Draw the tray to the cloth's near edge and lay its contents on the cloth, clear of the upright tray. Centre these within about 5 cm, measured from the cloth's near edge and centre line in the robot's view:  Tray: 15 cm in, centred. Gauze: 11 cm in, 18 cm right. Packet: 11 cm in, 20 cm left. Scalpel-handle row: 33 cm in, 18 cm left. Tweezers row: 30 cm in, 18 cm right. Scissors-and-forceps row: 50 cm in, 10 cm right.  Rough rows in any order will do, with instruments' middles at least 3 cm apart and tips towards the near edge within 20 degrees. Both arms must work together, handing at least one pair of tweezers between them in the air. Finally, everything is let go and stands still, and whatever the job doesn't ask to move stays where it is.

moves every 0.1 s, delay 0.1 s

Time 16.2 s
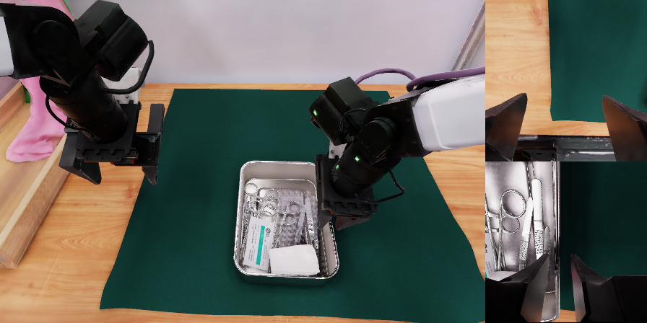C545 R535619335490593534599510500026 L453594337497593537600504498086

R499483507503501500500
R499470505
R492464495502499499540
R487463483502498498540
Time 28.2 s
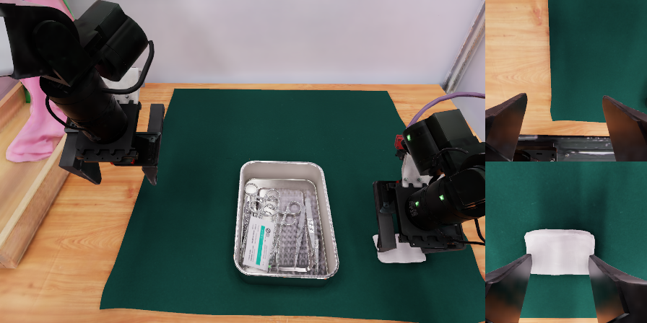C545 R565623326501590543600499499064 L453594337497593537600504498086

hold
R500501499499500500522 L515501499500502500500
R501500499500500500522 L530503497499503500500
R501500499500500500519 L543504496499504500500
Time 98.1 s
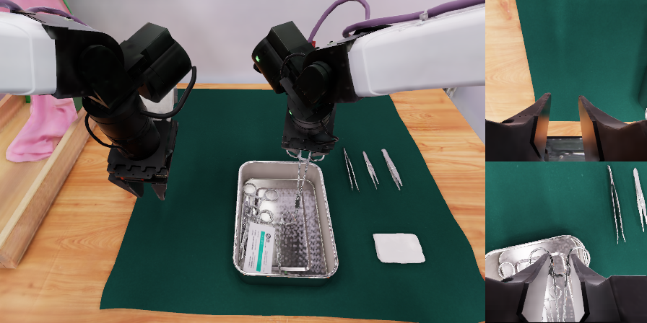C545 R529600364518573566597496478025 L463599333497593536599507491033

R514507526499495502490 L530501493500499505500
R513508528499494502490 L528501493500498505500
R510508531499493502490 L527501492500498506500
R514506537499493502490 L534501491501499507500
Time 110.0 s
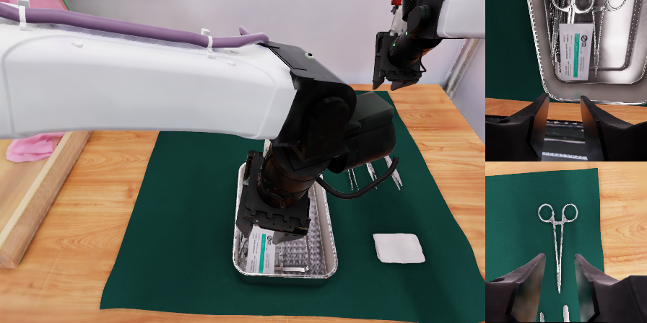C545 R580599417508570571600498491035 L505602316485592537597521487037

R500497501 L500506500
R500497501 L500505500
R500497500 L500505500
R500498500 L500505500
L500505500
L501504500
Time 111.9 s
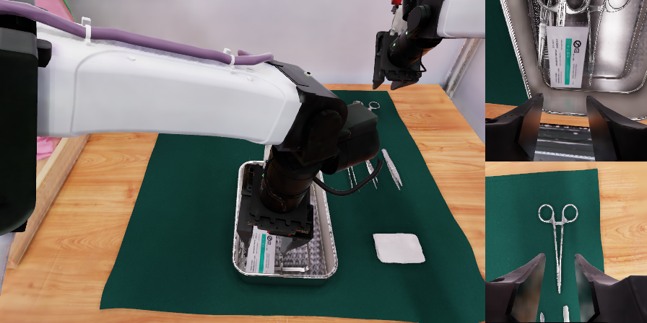C545 R580599417508570571600498491035 L507611316486596524598517489050

L496516496490501500500
L496515496490501499500
L497513496491501499500
L497510496492501499500
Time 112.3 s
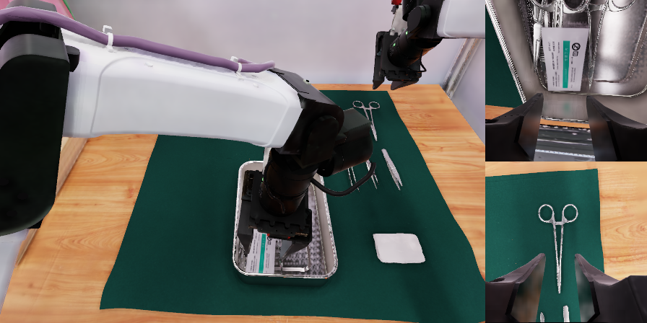C545 R580599417508570571600498491035 L507614316486597518598516489050

L496508495494501500500
L496506495495502500500
L496505496495502500500
L496504496496502500500
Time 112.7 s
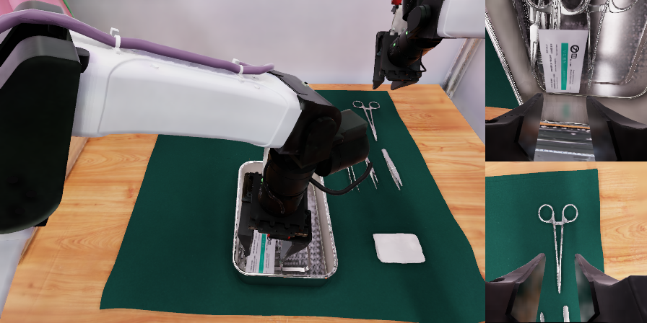C545 R580599417508570571600498491035 L507615316486598516598516490050

L495505496496502500500
L495505497496501500500
L495504497497501500500
L497501498
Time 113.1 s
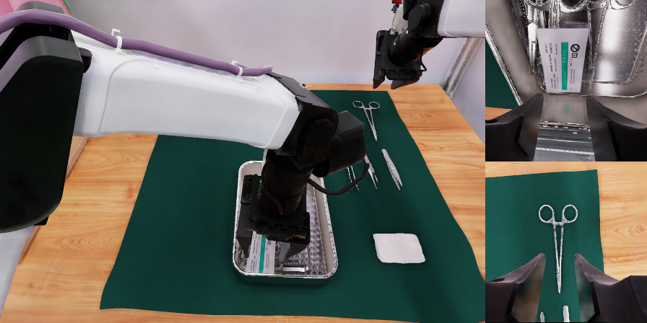C545 R580599417508569572600498491035 L506616315487598513598515488050

hold
hold
L501498500
L501498500
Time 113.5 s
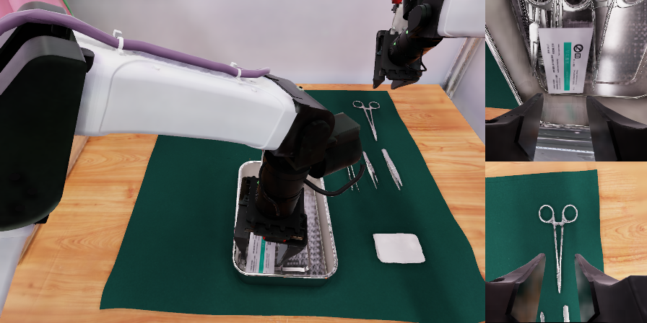C545 R580599417508569572600498491035 L506617315487598511598515487050

L501498500
L500498500
L500498500
L501498500
L501498500
L500502501
L500506501
L500506501
L500507501
L501507502
L500509502
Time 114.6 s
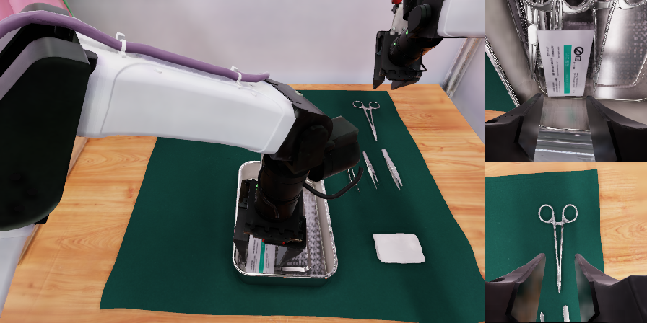C545 R580599417508569572600498491035 L506618315487598511598515487050

L500509501
L500510501
L499510501
L500509501
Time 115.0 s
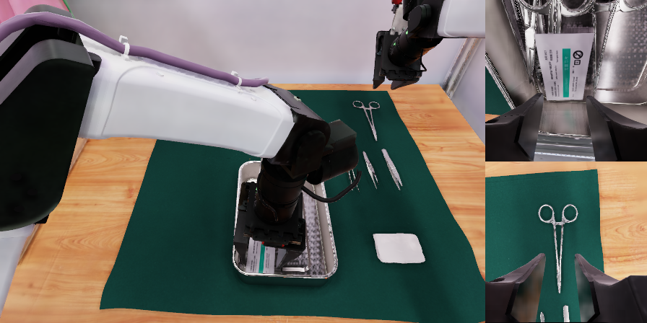C545 R580599417508569572600498491035 L506620315488599512598514487050

L499508501
L499506502
L499506501
L498506501
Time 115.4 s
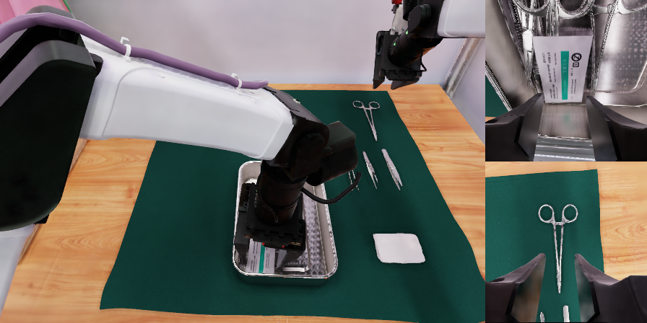C545 R580599417508569572600498491035 L506621315488599512598513487050

L498506501
L498506501
L498505501
L498505500
L498503501
hold
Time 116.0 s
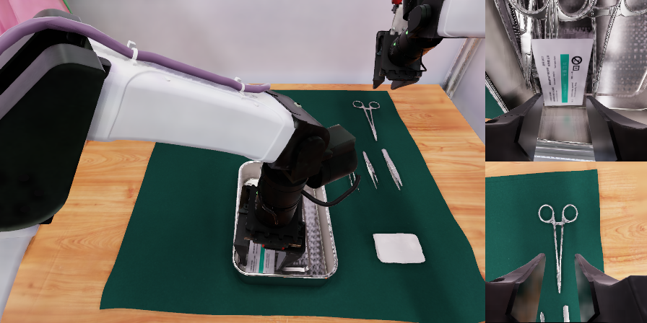C545 R580599417508569572600498491035 L506622315487598512598514487050

hold
hold
L500500505
L501499509
L501499509
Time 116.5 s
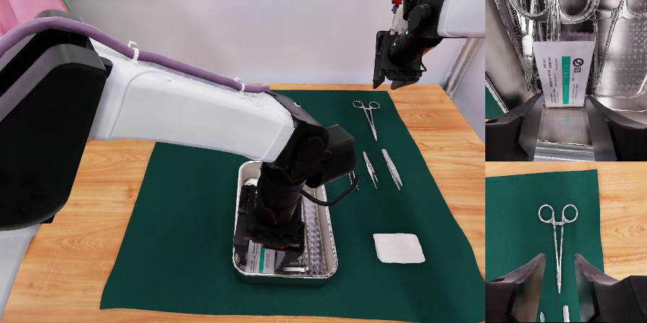C545 R580599417508569572600498491035 L505622315487598511598514487050

L503499511
L503499512
L504499514
L504499513
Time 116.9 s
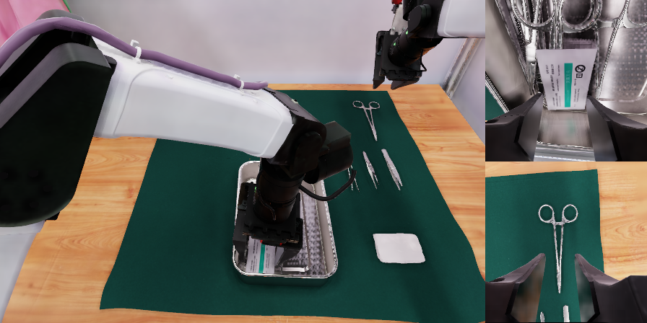C545 R580599417508569572600498491035 L505622317487599510598514487050

L504500513
L503501512
L503501511
L503501510
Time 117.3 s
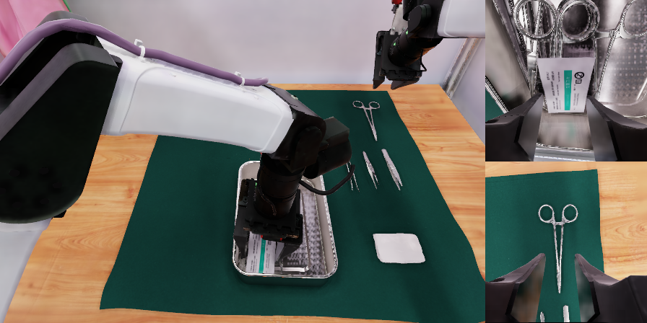C545 R580599417508569572600498491035 L505622319487599510598514486050

L503501509
L503501508
L503500508503499500500
L503500508503499500500
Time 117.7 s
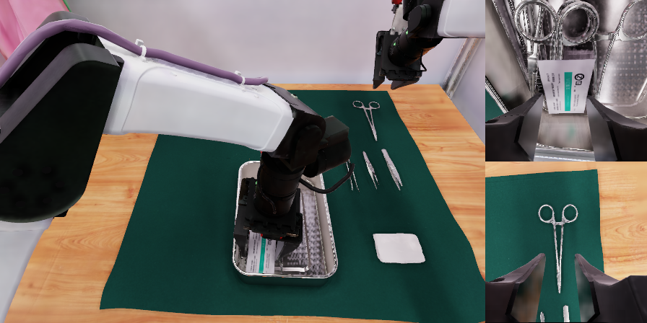C545 R580599417508569572600498491035 L506622319487599510598514486050

L503501507
L502501505
L502501503
L501501502
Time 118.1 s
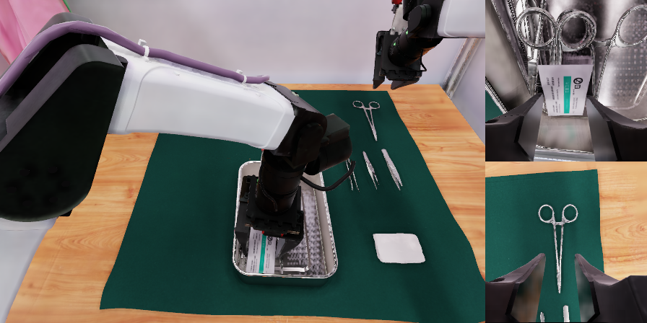C545 R580599417508569572600498491035 L506622320487599511598515486050

L501501502
L501501502
L501501502
L501501502
L501501502
L501501502
L501501502
L501501502
L501501502
L501501502501499500486
L501501502501499500486
L501501501501499500489
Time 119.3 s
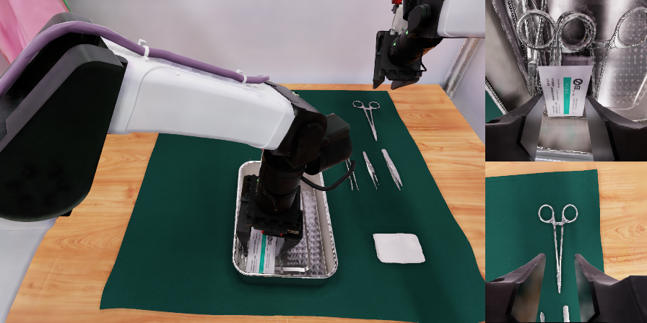C545 R580599417508569572600498491035 L506622321487598512598515487047

L501501500500499500492
L501501500500499500492
L501501499500500500492
L501498499
L501496499
L501490499
L501484498
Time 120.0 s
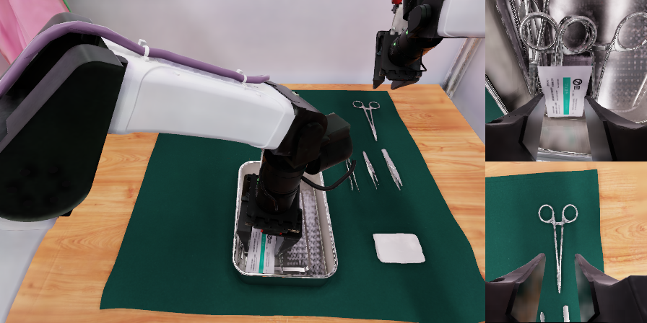C545 R580599417508569572600498491035 L506622322486598513598515488045

L500471497
L499459494497500499490
L497446490495500500490
L494437487494501501490
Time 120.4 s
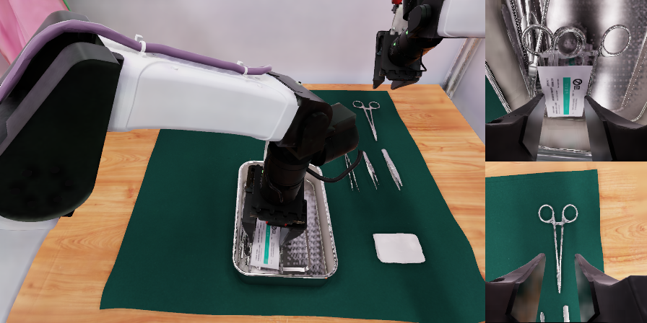C545 R580599417508569572600498491035 L508618325488598517598514489045

L491447485494501501490
L488461483493501501490
L485475481493501502490
L487477482493501501490
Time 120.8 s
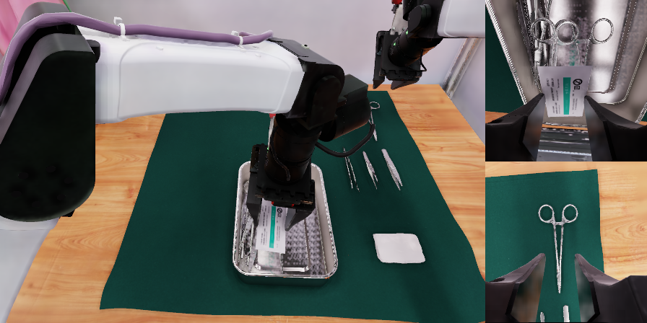C545 R580599417508569572600498491035 L509610326487598517598515489045

L490478484494501500490
L492478484494501499490
L494478486495501498490
L496481488496501498490
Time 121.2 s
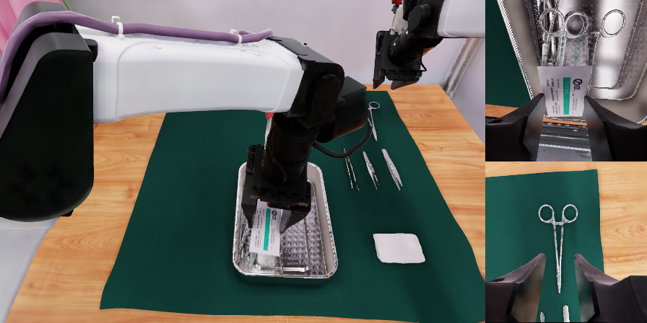C545 R580599417508569572600498491035 L507608324485598515598517489045

L498487492497501498490
L500497495
L501504497
L502505500
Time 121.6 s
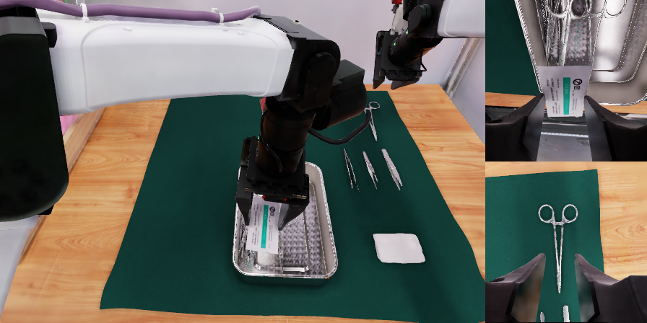C545 R580599417508569572600498491035 L506603321487598512598514488045

L502505501
L501505501
L501505501
L501505501
L500504501
L500504501
L500504500
L500504500
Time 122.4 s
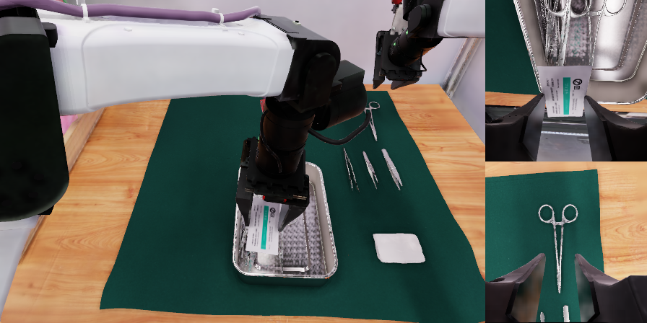C545 R580599417508569572600498491035 L506603321487598512598514488045

L501503501
hold
hold
hold
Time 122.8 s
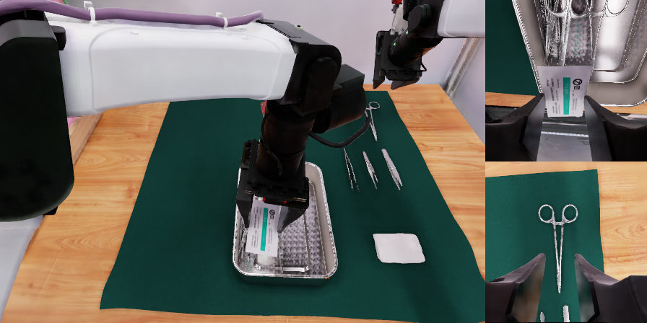C545 R580599417508569572600498491035 L506604321486598511598515488045

hold
L501499501
L501499501
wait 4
L485499503500499498490
L470499504500498497490
L457499504500497496490
L452494507500496493490
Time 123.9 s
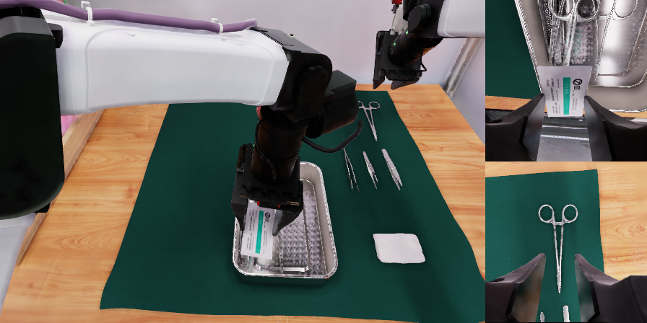C545 R580599417508569572600498491035 L502606321485598511598516488045

L456492509501497490490
L461495506501498490490
L463506503500499491490
L465514502499500492490
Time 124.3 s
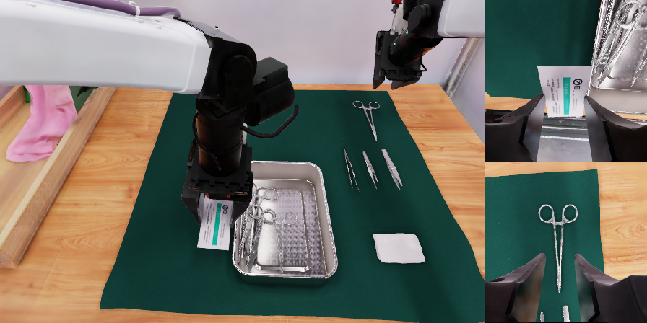C545 R580599417508569572600498491035 L486605324489599511599511494045

L472516501499501493490
L477520501499501494490
L483522501500502494490
L485523499500502494490
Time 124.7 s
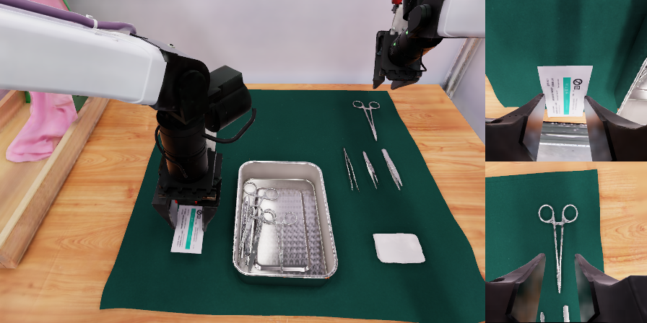C545 R580599417508569572600498491035 L476611325492599510599509495045

L490515499500501495490
L493512500501501495490
L496509500501501495490
L494511498500501496490
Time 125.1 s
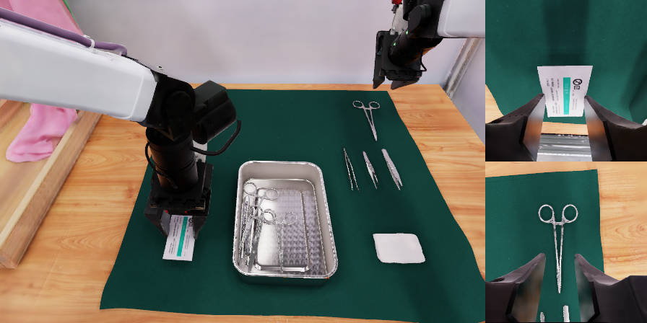C545 R580599417508569572600498491035 L472617326493599511600508494045

L493510497499500496490
L494509497499500496490
L495508495499500497490
L496509494499500497490
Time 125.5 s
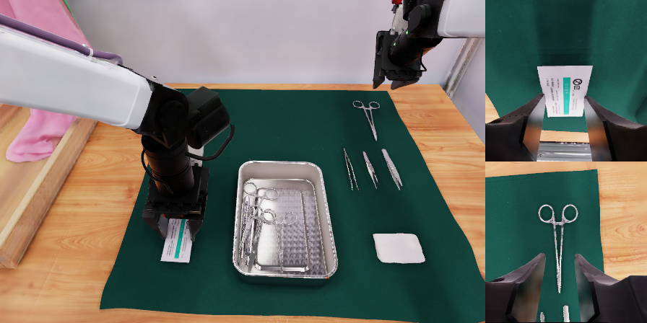C545 R580599417508569572600498491035 L471620327494599512600507494045

L498509494498500497490
L498510494498500497490
L498508494498500498490
L497507493497500498490
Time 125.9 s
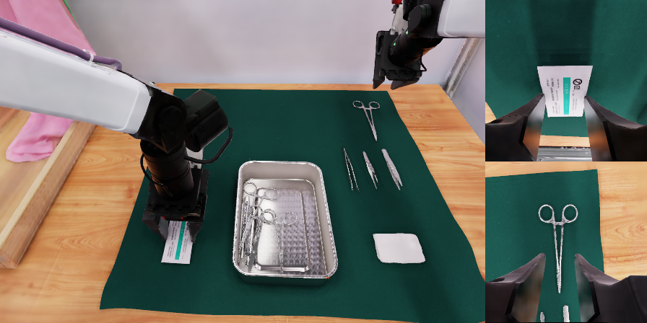C545 R580599417508569572600498491035 L471622327495599513600506494045

L496506492497500499490
L496506492497500499490
L495506491496500499490
L495506491496500499490
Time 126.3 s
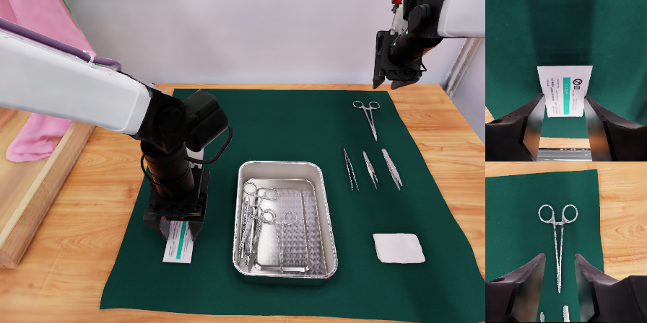C545 R580599417508569572600498491035 L471622328496599513600505494045

L496505492497500499490
L498502495
L501500498
hold
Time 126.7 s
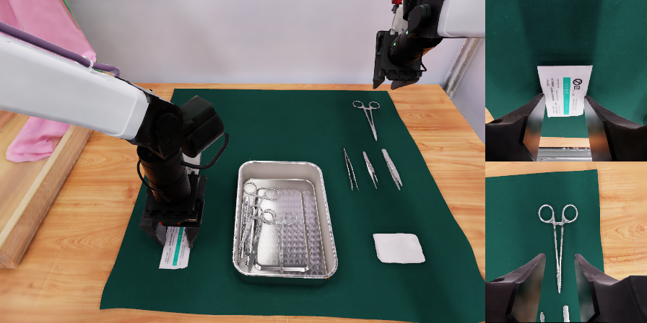C545 R580599417508569572600498491035 L470624326496599510600505493045

hold
R490500489499501500500 L500499500500500500514
R479501478 L500499500500500500511
R471500469499502500500 L500499500500500500509
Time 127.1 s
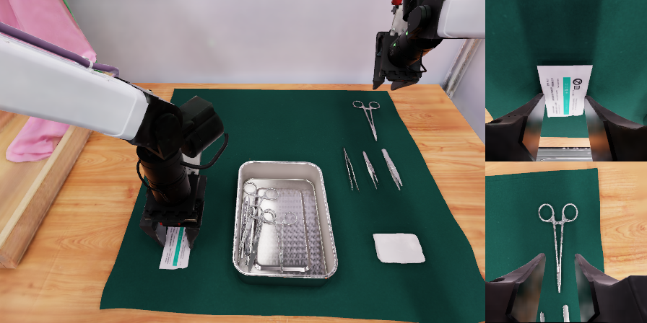C545 R580600415508571571600498491035 L470624325496599510600504493051

R475491479
R475484483504503500484
R478485482504505500484
R476493472502505500488
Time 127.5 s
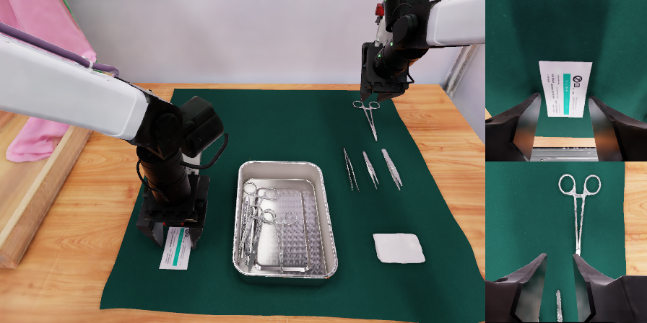C545 R570601407506572569600498493025 L470624325497599510600504493056

R483494479502505500500
R479493479502504500500 L500496500
R478493479503505500500 L500494500
R475496472501506499500 L500492500
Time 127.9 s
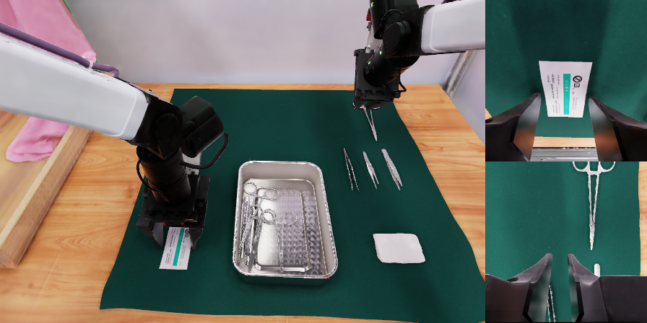C545 R563601398507573568600499492019 L470624325497599510600504493056

R481495479501505499500 L500492500
R480494480502505500500 L499483501
R482497476501506500500 L498474502501500500500
R478500467500507499500 L498465504
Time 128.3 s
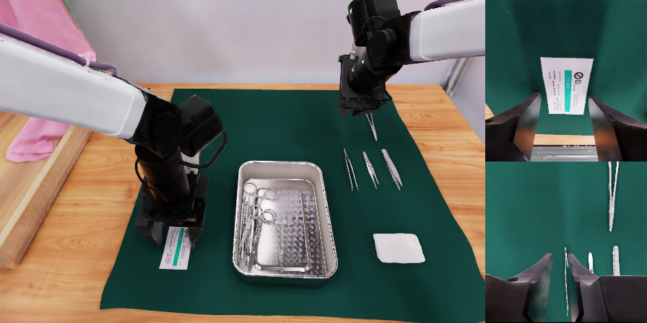C545 R554600391507573568600499492019 L469622325496599510600505493056

R483497476500506499500 L500469506
R480497476500505499500 L492468511506499500500
R483499473499506499500 L483468512508499501500
R481503465498507498500 L475464516510499501500
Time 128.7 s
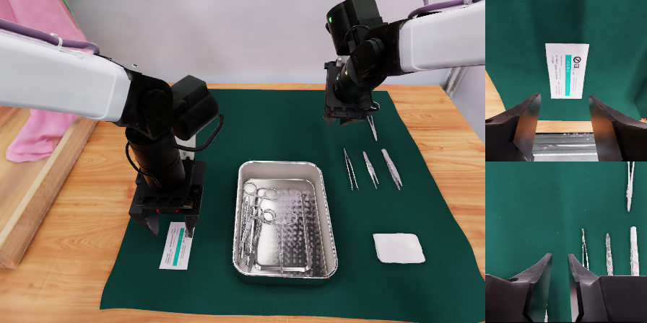C545 R546599384507572569600500491019 L469614326498599512600503494056

R486503471498506498500 L479471514509499502500
R483502470498506498500 L476472515509500503500
R485503470498507498500 L474473515510500504500
R483504463497507497500 L469468518512500503500
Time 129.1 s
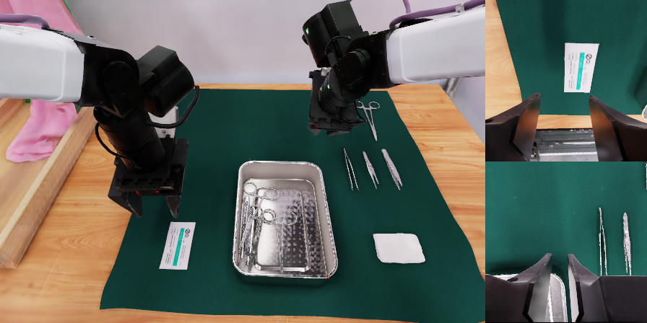C545 R538599376507572569599500490019 L463606330500598521600501496056

R488504470497506497500 L476473516511500503500
R487503469497506497500 L484483510507501503500
R488503469497508497500 L493494505502501504500
R485505464497508496500 L495500503500501504500
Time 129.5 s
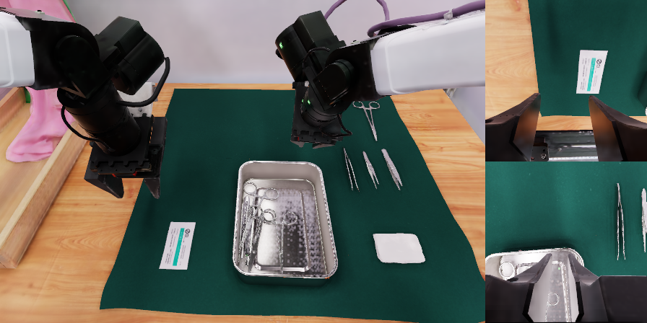C545 R530599368506573568599501490019 L458598333500595530600501497056

R490504470497506496500 L496499504500500504500
R490503470498506496500 L497499505501500503500
R491502470498507496500 L497499505
R486502465498508495500 L499499505
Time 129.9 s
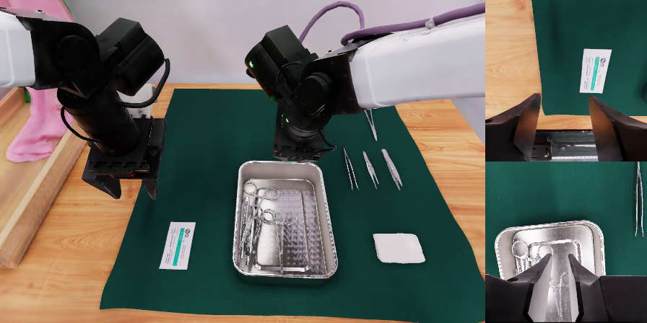C545 R522600360507575566599501489019 L457598333499595530600503496056

R490501472499506495500 L500499504
R488500473499507496500 L501498503
R488498476500508496500 L501499502
R484498474500508496500
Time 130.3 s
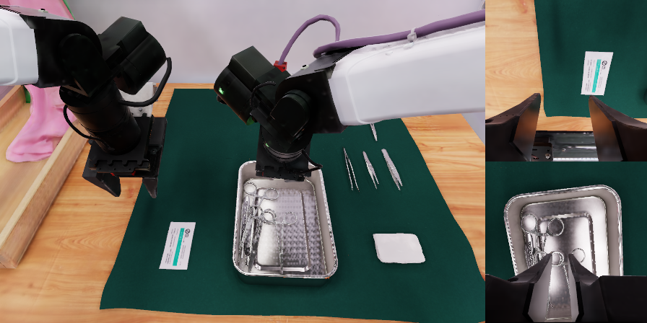C545 R515601349508576564599501486019 L456598334497595531600504496056

R480504471500506495500
R484512473499506494500
R495514482499507493500
R503518492500507493500
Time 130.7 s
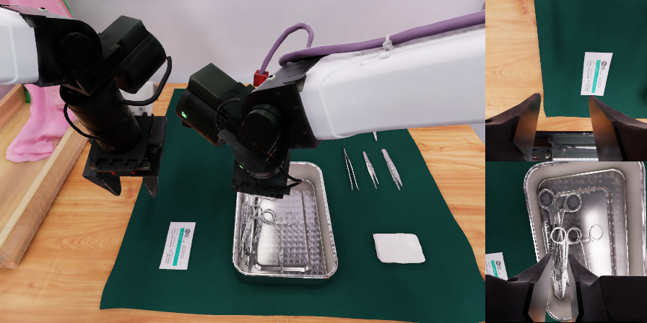C545 R506601340508577564599503485019 L456598334497595531600504496056

R507518500501506493500
R508520503501505493500
R508519502501503493500
R508519502501503494500
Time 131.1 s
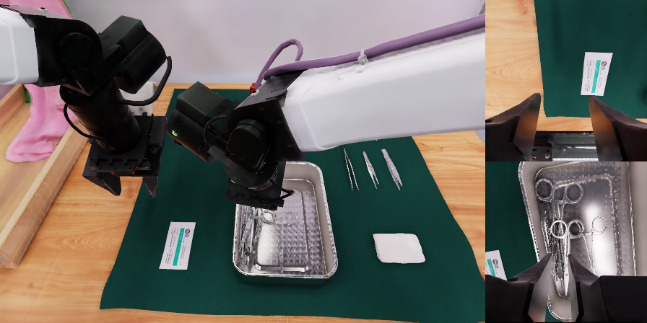C545 R506605338510577562598502482019 L456598334497595531600504496056

R509520501502502493500
R509520501501502493500
R510521501501502493500
R509521501501502493500
